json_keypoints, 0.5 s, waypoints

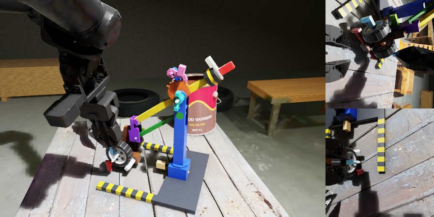R 385 -29 108, 15 19 -97, -88 47 -4, 10. L 349 118 51, 23 -86 -46, -97 -25 -1, 23. Camera 424 -588 467, 16 90 -41, 99 -17 0
{"right": {"points": [367.8, -51.8, 224.0, 398.6, -36.0, 108.2, 372.4, -22.0, 106.9]}, "left": {"points": [322.3, 220.9, 106.6, 328.6, 112.8, 50.6, 370.0, 123.4, 51.2]}}

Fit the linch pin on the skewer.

{"right": {"points": [369.1, -52.6, 222.0, 395.9, -34.5, 106.0, 378.3, -25.0, 105.1]}, "left": {"points": [321.9, 221.0, 106.4, 328.3, 112.9, 50.4, 369.9, 123.6, 51.0]}}
